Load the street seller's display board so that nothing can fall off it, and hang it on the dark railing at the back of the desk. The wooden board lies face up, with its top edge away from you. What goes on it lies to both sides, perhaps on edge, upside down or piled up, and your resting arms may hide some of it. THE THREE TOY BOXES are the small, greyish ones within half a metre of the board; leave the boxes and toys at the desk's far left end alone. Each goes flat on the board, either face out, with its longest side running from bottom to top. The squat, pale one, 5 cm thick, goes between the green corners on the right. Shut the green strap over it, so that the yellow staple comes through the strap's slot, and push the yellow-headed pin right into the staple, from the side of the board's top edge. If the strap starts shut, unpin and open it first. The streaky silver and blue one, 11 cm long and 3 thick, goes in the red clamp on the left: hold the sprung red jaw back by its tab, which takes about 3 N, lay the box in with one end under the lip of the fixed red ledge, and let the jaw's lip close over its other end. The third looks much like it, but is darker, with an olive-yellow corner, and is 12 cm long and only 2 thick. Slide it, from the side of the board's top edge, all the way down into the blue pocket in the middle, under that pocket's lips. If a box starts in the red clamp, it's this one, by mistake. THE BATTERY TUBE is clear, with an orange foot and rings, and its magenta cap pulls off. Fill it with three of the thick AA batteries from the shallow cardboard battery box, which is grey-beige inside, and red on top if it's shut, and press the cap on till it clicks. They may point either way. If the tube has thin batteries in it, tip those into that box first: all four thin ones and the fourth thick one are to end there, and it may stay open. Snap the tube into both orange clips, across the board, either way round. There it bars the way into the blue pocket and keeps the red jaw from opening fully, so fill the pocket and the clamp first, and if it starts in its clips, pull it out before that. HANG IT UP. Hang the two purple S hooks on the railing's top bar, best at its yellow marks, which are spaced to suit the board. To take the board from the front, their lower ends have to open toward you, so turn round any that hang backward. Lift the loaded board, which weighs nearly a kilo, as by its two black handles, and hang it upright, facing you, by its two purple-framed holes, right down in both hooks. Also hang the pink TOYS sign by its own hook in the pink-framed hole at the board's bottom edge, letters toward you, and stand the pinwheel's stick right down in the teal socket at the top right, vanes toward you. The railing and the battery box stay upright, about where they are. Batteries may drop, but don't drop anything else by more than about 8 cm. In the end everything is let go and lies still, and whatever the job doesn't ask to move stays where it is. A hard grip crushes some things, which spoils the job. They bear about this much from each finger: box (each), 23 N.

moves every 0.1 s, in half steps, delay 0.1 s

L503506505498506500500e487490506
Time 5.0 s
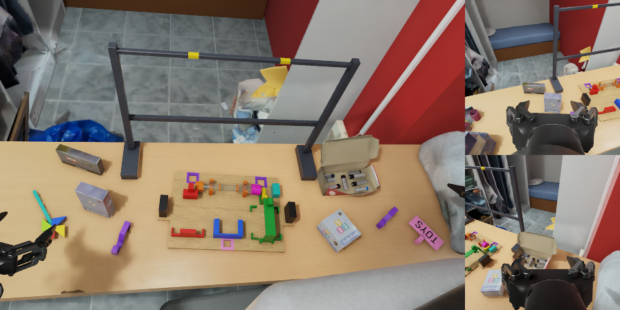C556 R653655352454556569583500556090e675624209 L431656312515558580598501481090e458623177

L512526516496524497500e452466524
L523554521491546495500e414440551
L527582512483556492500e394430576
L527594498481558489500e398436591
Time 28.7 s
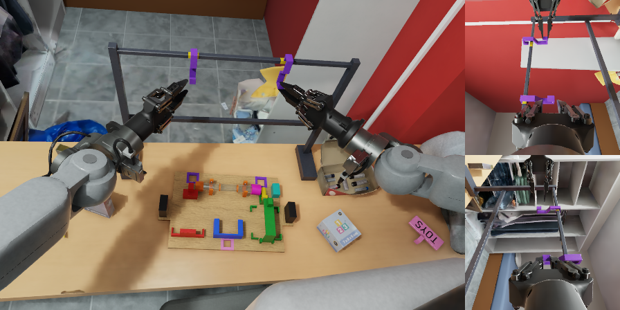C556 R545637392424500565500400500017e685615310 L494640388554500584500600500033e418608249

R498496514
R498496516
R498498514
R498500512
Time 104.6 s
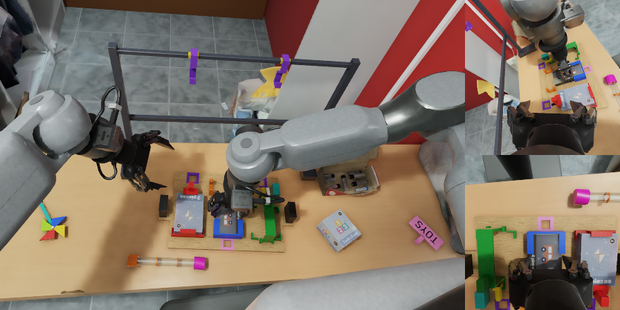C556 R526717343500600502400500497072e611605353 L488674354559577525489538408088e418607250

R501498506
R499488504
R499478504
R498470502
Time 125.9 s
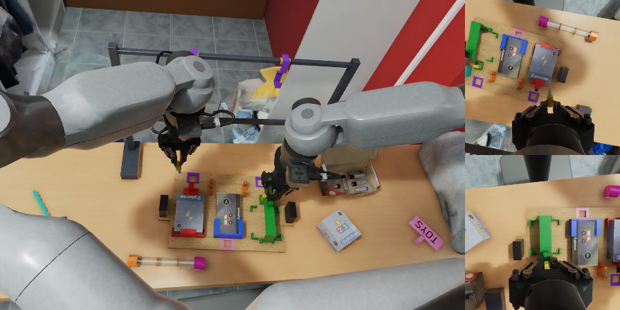C556 R552702350500600500400500499012e635585347 L491686362497600502404498472012e437581297

R498482484
R499482482
R499478480
R499482482
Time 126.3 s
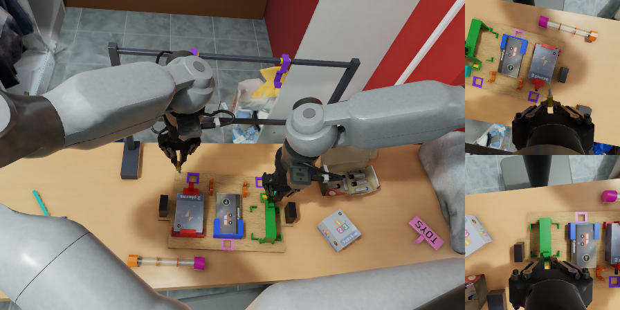C556 R552699347500600499400500499012e635583346 L491686362497600502404498472012e437581297

R501484482498500502500
R499480478
R501484482e497478494
R501484482e495476493
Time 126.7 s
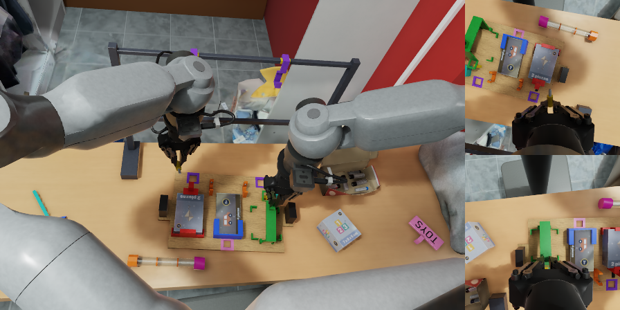C556 R552696343500600498400500499012e636582346 L491686362497600502404498472012e437581297

R501484478498498500500
R501486482
R501488482
R499486476
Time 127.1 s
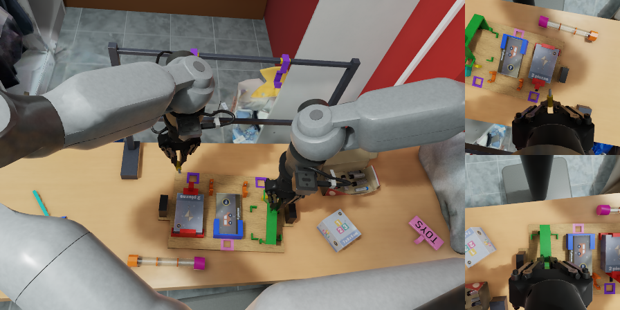C556 R552694340500600497400500498012e636579345 L491686362497600502404498472012e437581297

R501488480
R501490478
R500490474e495482495
R501492478498500500500e493480495
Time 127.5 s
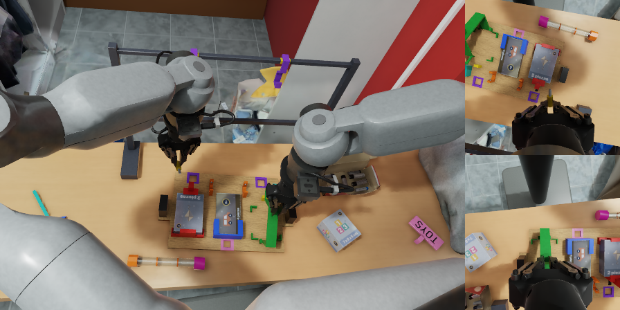C556 R552693335500600497400500499012e636578344 L491686362497600502404498472012e437581297

R501494480
R502494474
R501494476
R501496476498498500500
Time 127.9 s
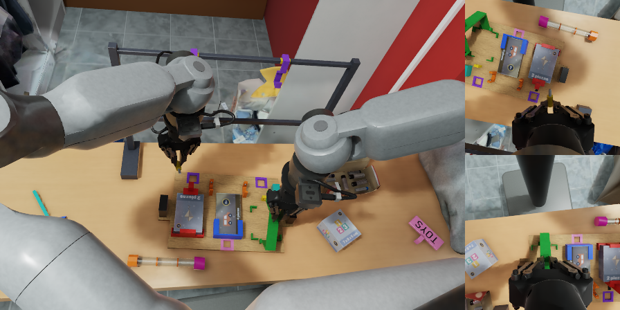C556 R552692331500600496400500499012e635576344 L491686362497600502404498472012e437581297

R502496474
R501496478
R501498476
R502500472498500500500
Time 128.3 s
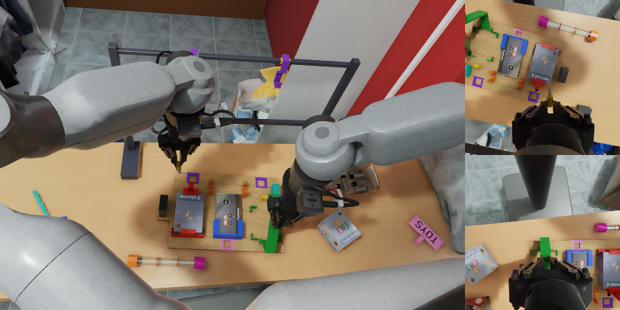C556 R552692326500600495400499499012e634575344 L491686362497600502404498472012e437581297

R501500476
R501502478
R502504472
R502504474
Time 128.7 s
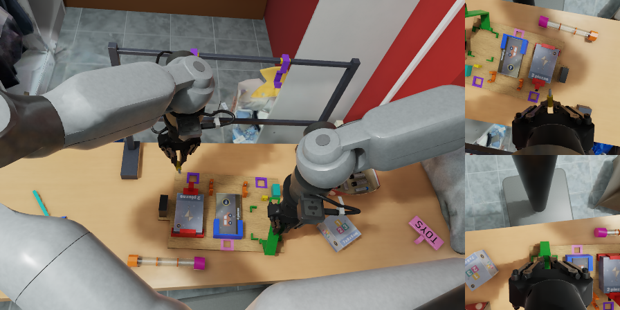C556 R552692323499600495400499499012e634575344 L491686362497600502404498472012e437581297

R502506474496498499500
R502508472
R501506478
R501508478
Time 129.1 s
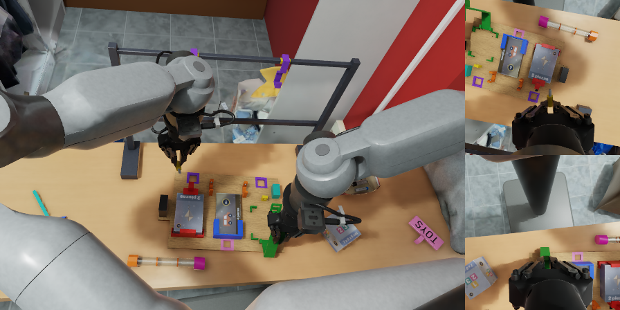C556 R552693318500600493400499499012e632576345 L491686362497600502404498472012e437581297

R502512474
R501510478
R503510480
R503512480498500500500
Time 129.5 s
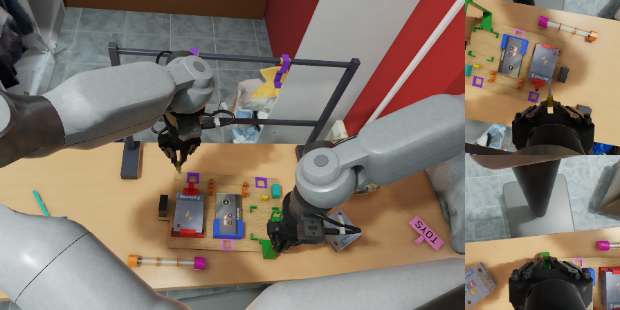C556 R552695314499600493400499499012e630577346 L491686362497600502404498472012e437581297

R502510484
R502508488
R502510486
R502510484
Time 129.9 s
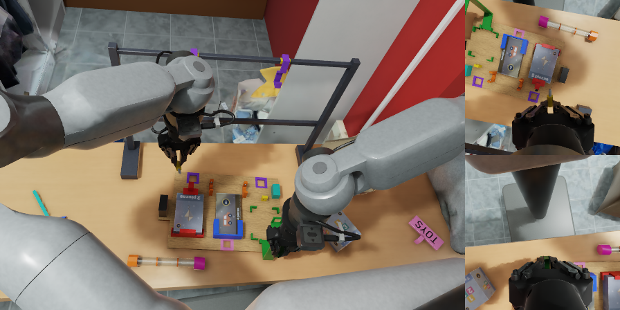C556 R552697311499600492400499499012e629579346 L491686362497600502404498472012e437581297

R502510486498498500500
R503506490
R503504494498500500514
R502502498500500498513
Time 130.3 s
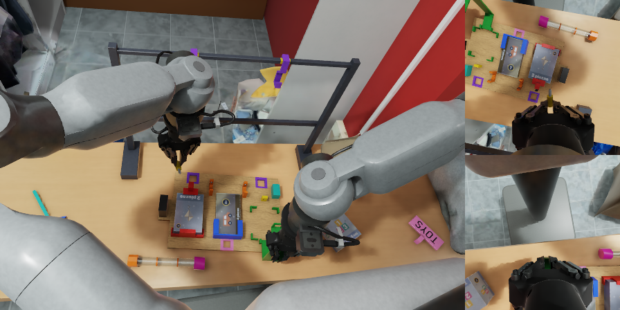C556 R552698309499600491400499498014e628580347 L491686362497600502404498472012e437581297

R504500501500500498510
R504500501
R504500501
hold
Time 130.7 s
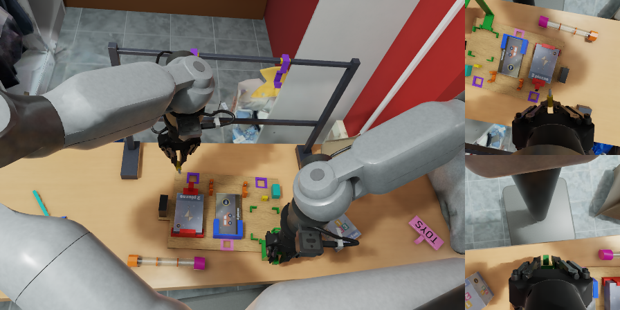C556 R552699309500600491400500498025e628580347 L491686362497600502404498472012e437581297

hold
R502486502500500500540
R502474502500500500540
R497476504502500502540
R495478503502500502534
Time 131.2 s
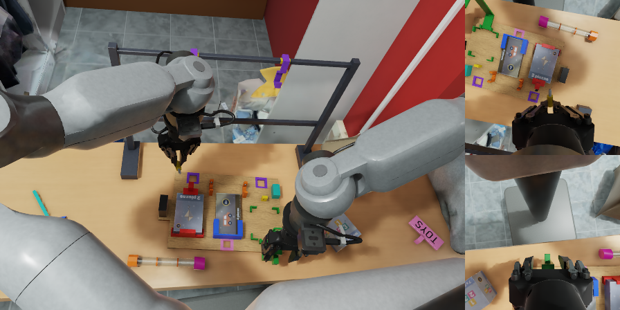C556 R553696309500600491400500499061e629578346 L491686362497600502404498472012e437581297

R498472502500500500523
R497476504500500500511
R495488505
R497496504
